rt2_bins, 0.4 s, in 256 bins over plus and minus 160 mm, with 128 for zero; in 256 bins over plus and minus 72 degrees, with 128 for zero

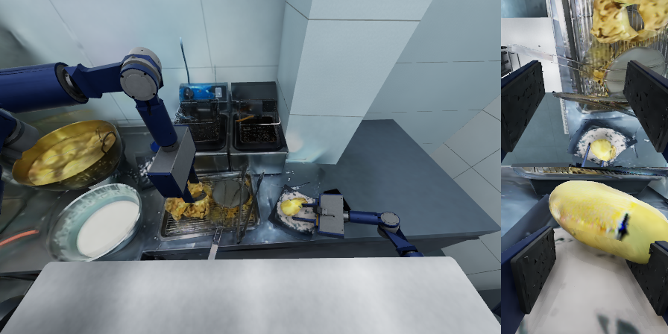R 427 -193 50, 29 87 -40, 96 -25 15, 50. L 387 170 290, 0 0 -100, 100 -1 0, 57. Base. Head 0 50. Camera 118 1 713, 64 -1 -77, -1 -100 0

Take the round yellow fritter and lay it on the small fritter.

0 118 99 147 127 128 128 103 128 128 128 128 128 128 82 128 128 128 128 128
